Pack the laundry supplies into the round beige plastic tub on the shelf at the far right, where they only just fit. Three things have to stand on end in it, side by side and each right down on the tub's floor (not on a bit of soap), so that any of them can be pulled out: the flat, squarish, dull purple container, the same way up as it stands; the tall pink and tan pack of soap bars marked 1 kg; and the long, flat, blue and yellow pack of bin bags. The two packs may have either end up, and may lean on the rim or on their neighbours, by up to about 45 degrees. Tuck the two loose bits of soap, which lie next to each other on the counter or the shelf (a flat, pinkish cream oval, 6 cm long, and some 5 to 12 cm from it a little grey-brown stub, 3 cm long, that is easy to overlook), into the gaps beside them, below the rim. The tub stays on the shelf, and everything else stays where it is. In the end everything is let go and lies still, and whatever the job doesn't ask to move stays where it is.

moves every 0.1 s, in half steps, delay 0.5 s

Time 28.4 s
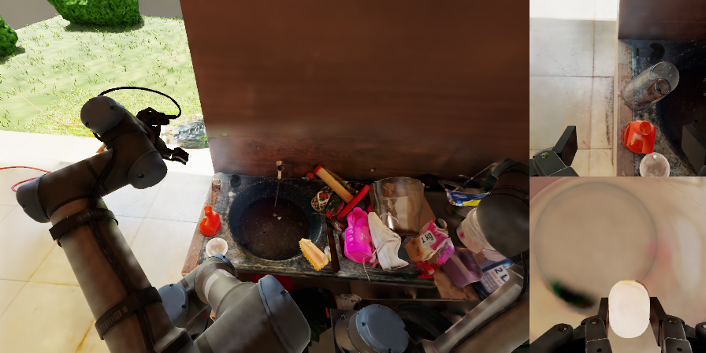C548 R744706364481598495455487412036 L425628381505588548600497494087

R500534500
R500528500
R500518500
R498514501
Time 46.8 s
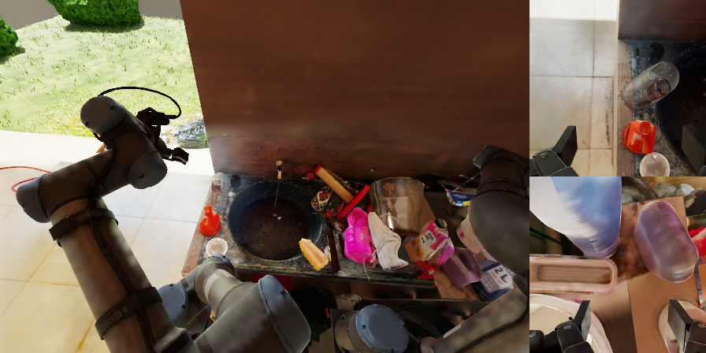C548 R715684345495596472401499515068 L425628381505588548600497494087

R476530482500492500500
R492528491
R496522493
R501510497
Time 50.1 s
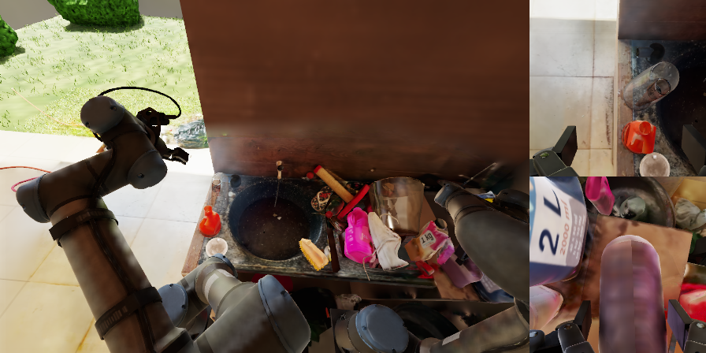C548 R699708330503596473401499485052 L425628381505588548600497494087

hold
hold
hold
hold
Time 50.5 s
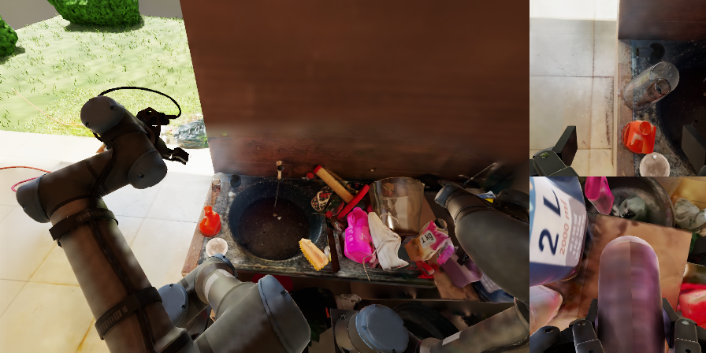C548 R698708330503596473401499485051 L425628381505588548600497494087

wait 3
R500494500
R500490500
R502474503
R502460508
R503438521502508499490
R503426530504514500490
R512412549506524499490
R515406558508530498490
R530410566510544497490
R539418565512552498490
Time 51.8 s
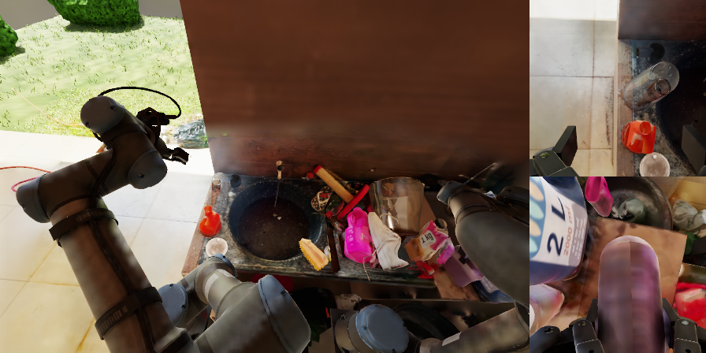C548 R698703331502596473401498485051 L425628381505588548600497494087

R560432558513558495490
R570436550513560495490
R586448538512562493490
R593450530512562493490
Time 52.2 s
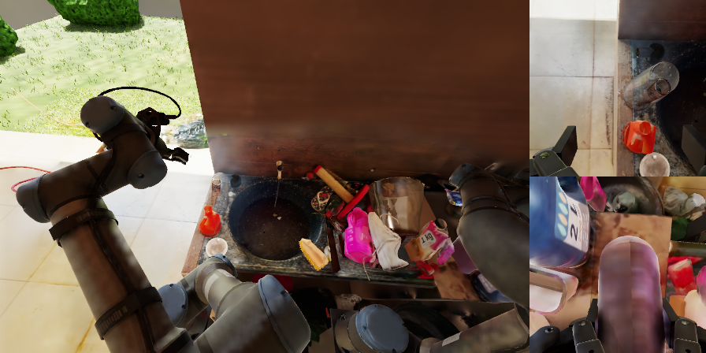C548 R700688339499597476400499501051 L425628381505588548600497494087

R602460525510556494490
R605464523510552494490
R614478523509542495490
R619486520507536496490
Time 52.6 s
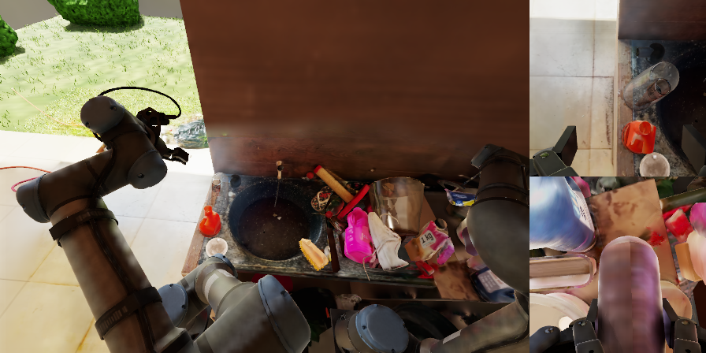C548 R710675349495599485407501536051 L425628381505588548600497494087

R618502513503522498490
R613512509502514499490
R594520504
R583520504
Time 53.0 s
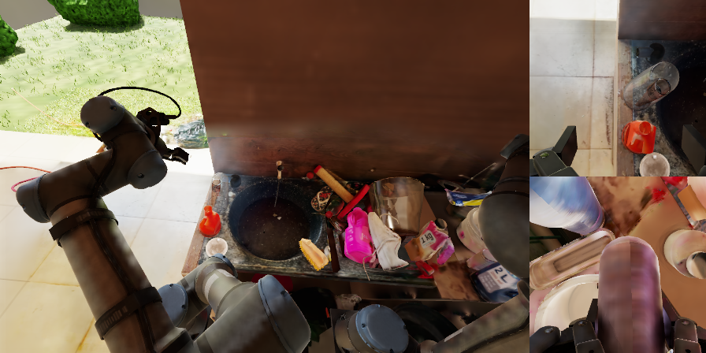C548 R728668354495600494425500566051 L425628381505588548600497494087

R553516500
R537512500
R514508497
R509502500
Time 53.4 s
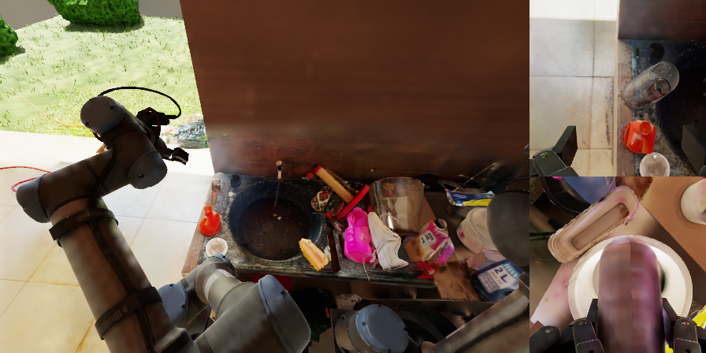C548 R748668356496600497434500576051 L425628381505588548600497494087

hold
hold
hold
hold
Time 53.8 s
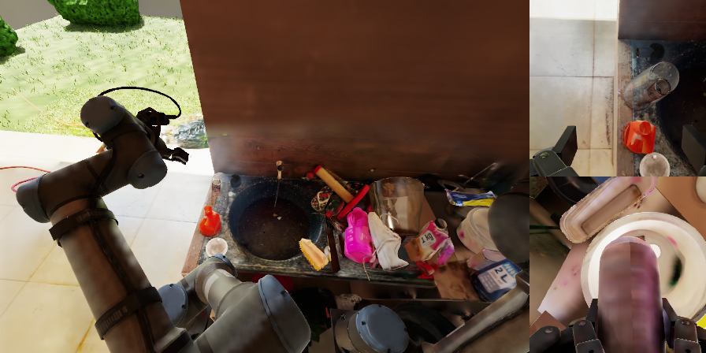C548 R757671357496600497435500576051 L425628381505588548600497494087

R503506498
R501510497
R502530499496500505490
R503542501494500506490
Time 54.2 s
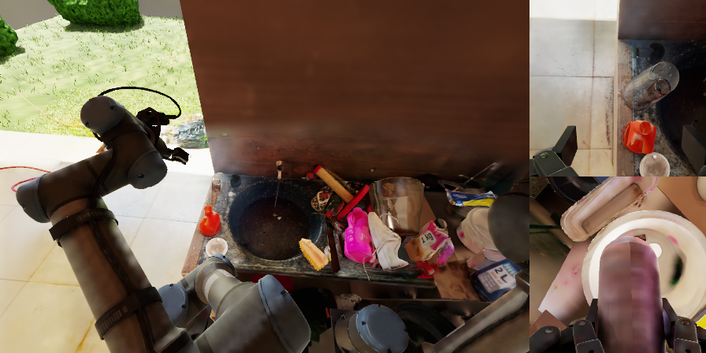C548 R758671357496600497435500576051 L425628381505588548600497494087

R507562505492500509490
R507574505490500510490
R509586508489500513490
R509586508489500513490
R510582510491500512490
R509574508490500510490
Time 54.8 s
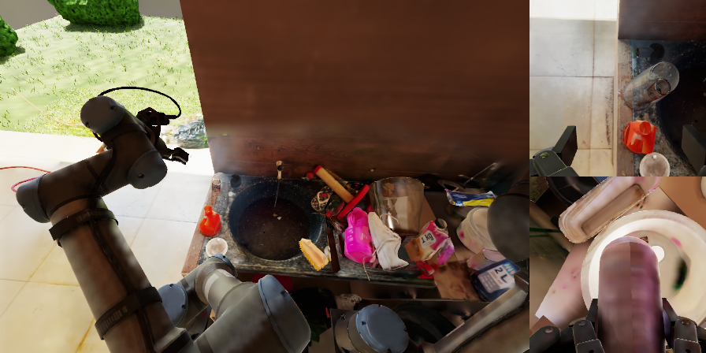C548 R758676357493600494435500576051 L425628381505588548600497494087

R508560507491500508490
R506550506492500507490
R503534505
R502528503
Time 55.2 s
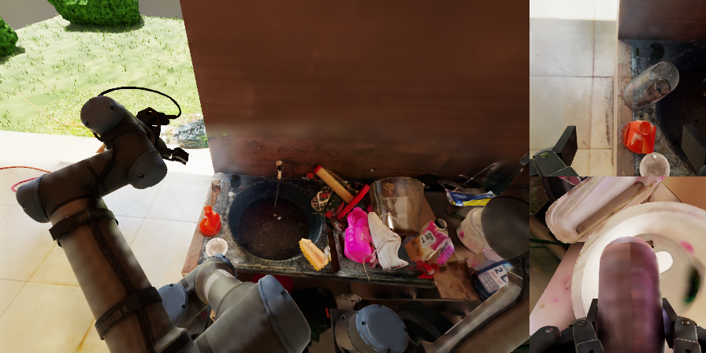C548 R760691358486598488435500576051 L425628381505588548600497494087

R501516502498500501490
R500514500
R500508500
hold
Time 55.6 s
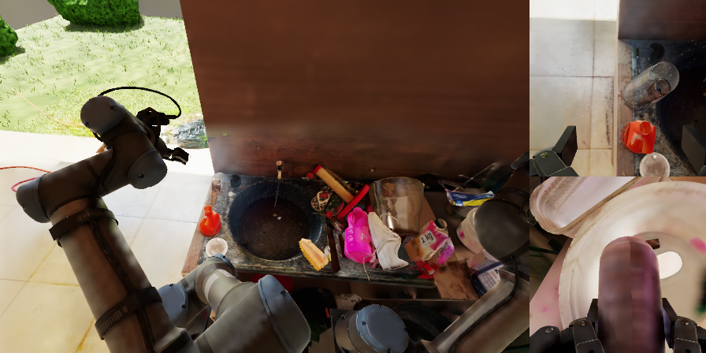C548 R761702359481597483435500576051 L425628381505588548600497494087

hold
hold
R500500500500500500517
R500500500500500500517
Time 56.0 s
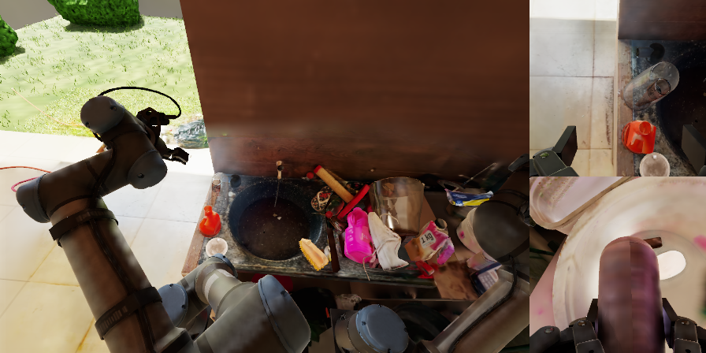C548 R762705359480596482435500576051 L425628381505588548600497494087

R500500500500500500517
R501498502500500500512
hold
R500498500
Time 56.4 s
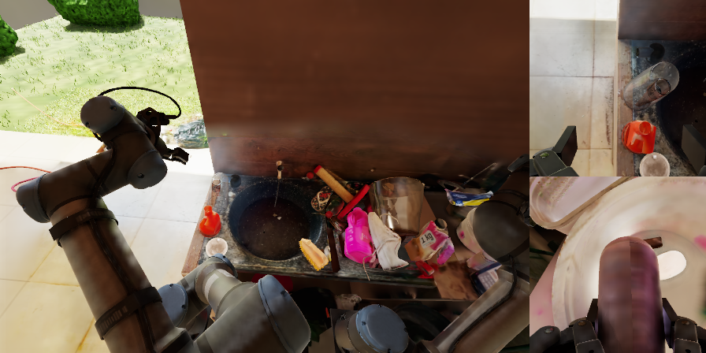C548 R762705359480596482435500576051 L425628381505588548600497494087

R497488499502500499500
R497478499504500495500
R497448499510500490500
R497430499514500485500
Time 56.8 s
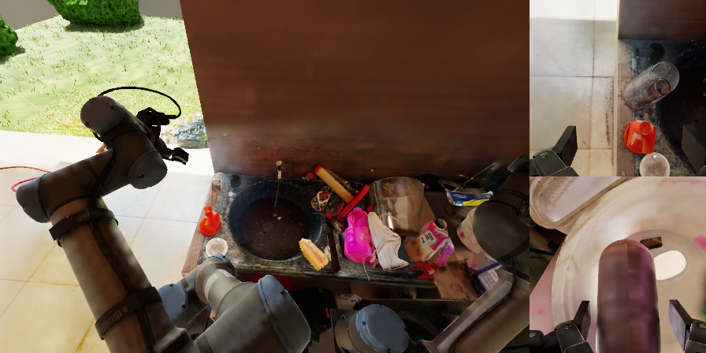C548 R762705359480596482435500576068 L425628381505588548600497494087

R496402498517500481500
R495390496519500480500
R493388495517500481500
R493394495516500484500
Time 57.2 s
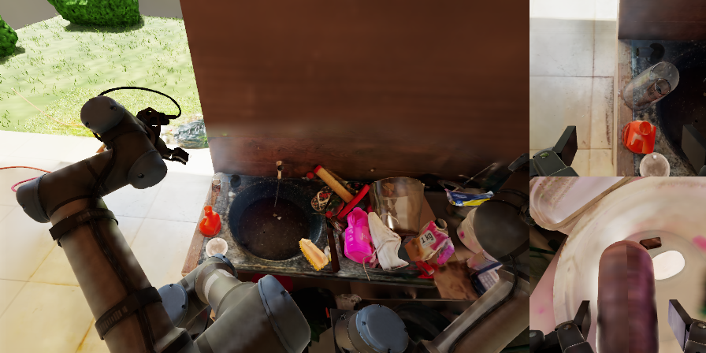C548 R762703359481597483435500576068 L425628381505588548600497494087

R495422496511500487500
R496444498508500491500
R497474499504500495500
R497484499
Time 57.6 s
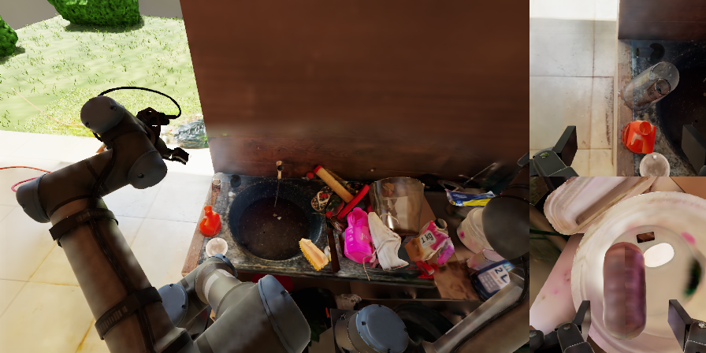C548 R761687359493599493435500576068 L425628381505588548600497494087

R500494500
R500496500
R500496500
hold
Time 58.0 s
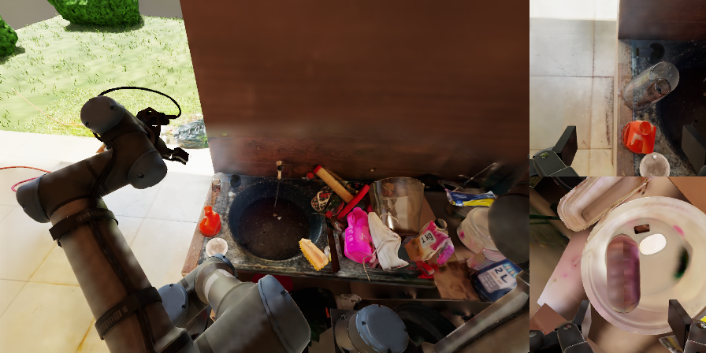C548 R760674358500600499435501576068 L425628381505588548600497494087

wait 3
R490496499502498499494
R483494498503494501494
R460492495503488501494
R446492494503484501500
R415492488504476500500
R403490486507470501500
R378492484507462501500
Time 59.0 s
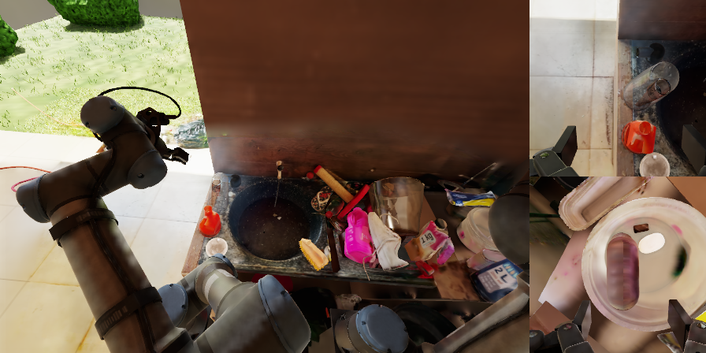C548 R759673358501600500434500575065 L425628381505588548600497494087

R371492484510460501500
R359496483510458501500
R361498482510458501500
R361504482508458502500
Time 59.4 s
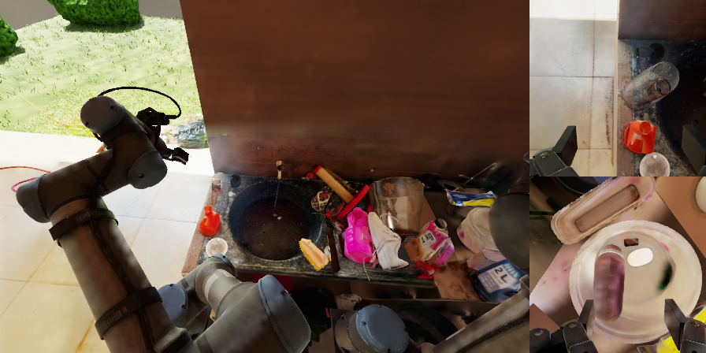C548 R746671356500600504424498565062 L425628381505588548600497494087

R363502481508458502500
R365500480508462502500
R364496479508464502500
R379504481506472503500
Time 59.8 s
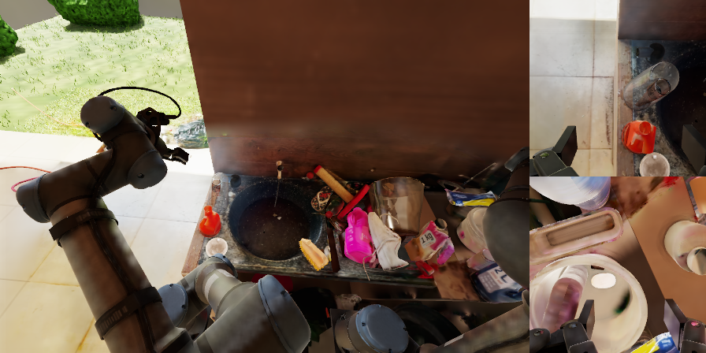C548 R725670353498600509412494547062 L425628381505588548600497494087

R390512484504476502500
R416522490503484501500
R431526491503488501500
R457532497
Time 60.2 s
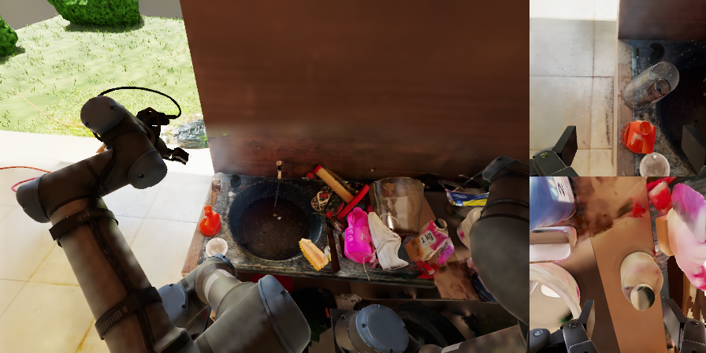C548 R700670349494599513403491523062 L425628381505588548600497494087

R470534501
R488530502
R492524502
R498514501
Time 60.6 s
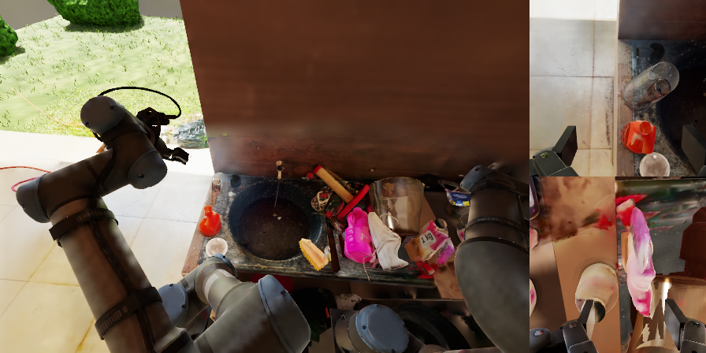C548 R682672346491599515401490509062 L425628381505588548600497494087

R498508501
R500506500
R500504500
R500504500
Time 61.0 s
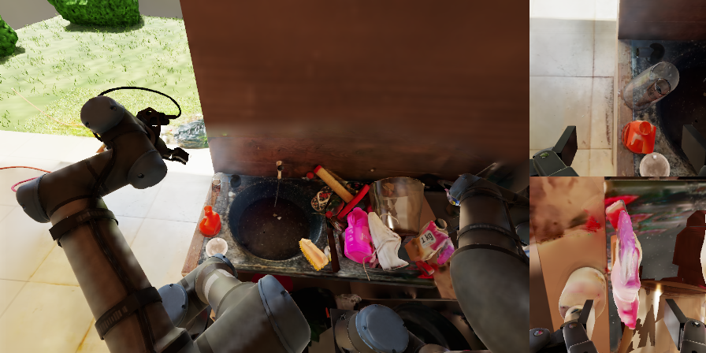C548 R677677346490598515401489507062 L425628381505588548600497494087

R500504500
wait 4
R498506501
R498510501
R497522502
R498532504498498501500
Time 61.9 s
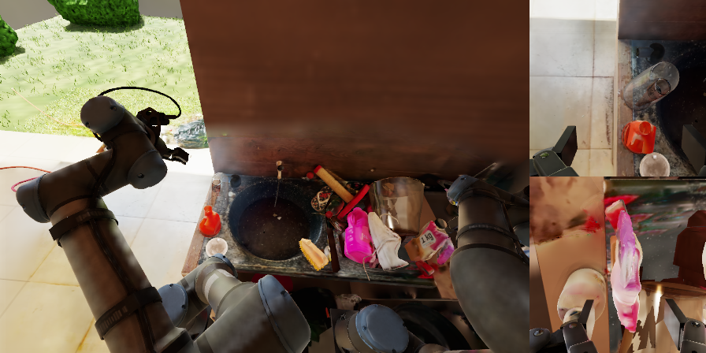C548 R677678346490598515401489507062 L425628381505588548600497494087

R494546506
R493552508
R493556508
R495556507
R497550506
R497544506
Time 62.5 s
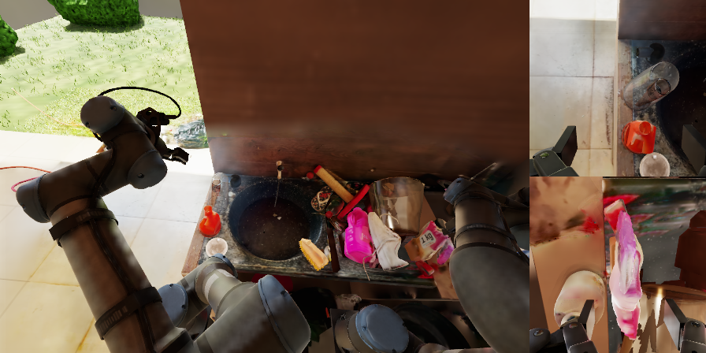C548 R676683347490598515401489507062 L425628381505588548600497494087

R498532505
R498524504
R498514501
R500508500
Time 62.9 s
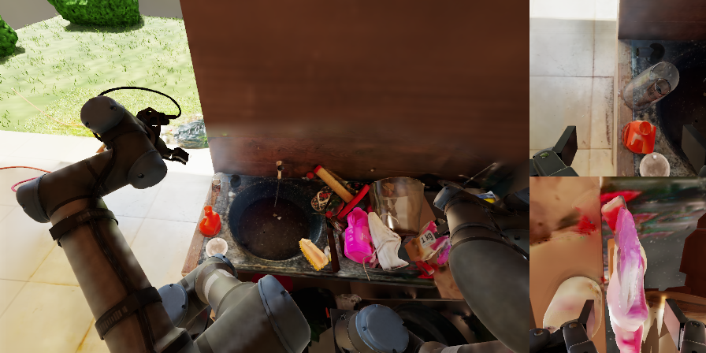C548 R675692348490598514401488507062 L425628381505588548600497494087

hold
hold
hold
hold
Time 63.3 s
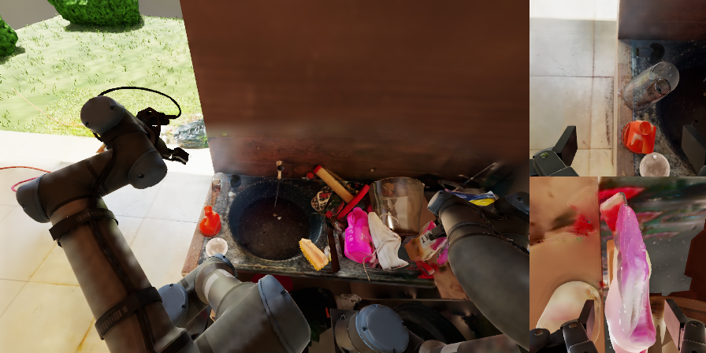C548 R674698349489598514401488507062 L425628381505588548600497494087

R500500500500500500460
R500500500500500500460
R500500500500500500460
R500500500500500500460
R500500500500500500461
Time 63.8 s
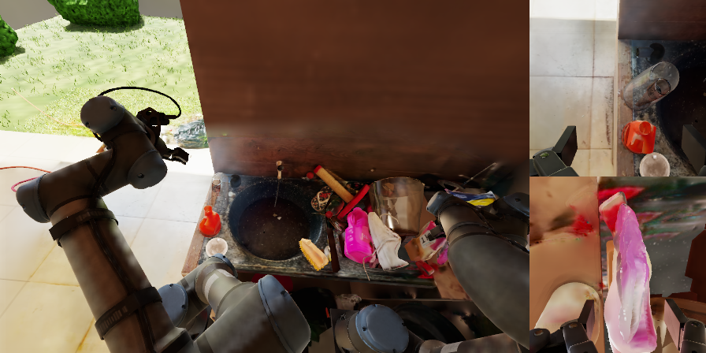C548 R674699349490598514401488507062 L425628381505588548600497494087

R500500500500500500460
R500500500500500500460
hold
hold
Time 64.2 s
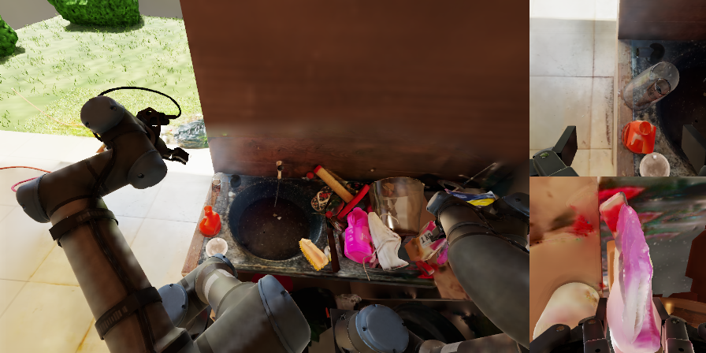C548 R674699349490598514401489507040 L425628381505588548600497494087

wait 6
R502496499
R504494500
R511478499
R518466499
R522442494
R527428494
R531404489502504499490
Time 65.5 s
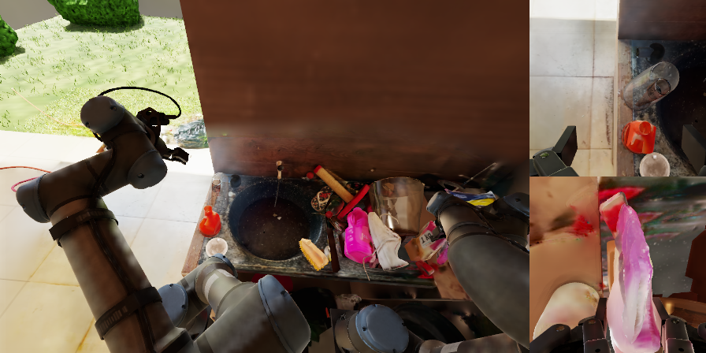C548 R674699349489598514401488507040 L425628381505588548600497494087

R532396487502508499490
R537378484502516499490
R537372484502520499490
R547368485500528500490
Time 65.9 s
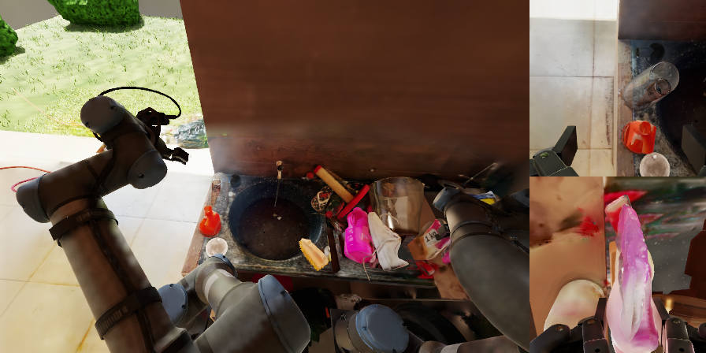C548 R677692348489598514401488507040 L425628381505588548600497494087

R552368486500534500490
R567380501500540500490
R576394512502542499490
R593422534502542499490
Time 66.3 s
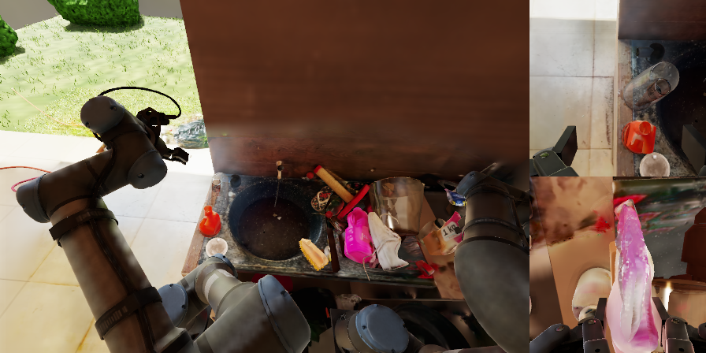C548 R683673346490598515401489513040 L425628381505588548600497494087

R602438546502542499490
R614466564500542500490
R620478570499540498490
R624502572499534498490
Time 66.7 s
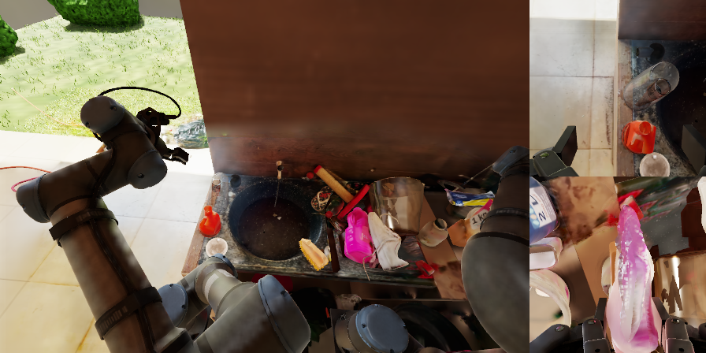C548 R693651344494598517406488533040 L425628381505588548600497494087

R626512569500530500490
R626532560500522500490
R626544552500516500490
R614554539500508500490
